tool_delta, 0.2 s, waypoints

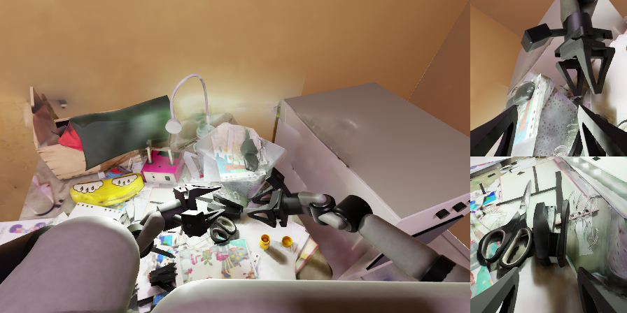R 60 557 368, -87 45 19, 30 17 94, 53. L -35 458 322, 87 17 47, 18 79 -59, 55. Base. Camera 618, 1 70 72, 100 -1 0

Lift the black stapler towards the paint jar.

R500500500500500500501 L500500500500500500501
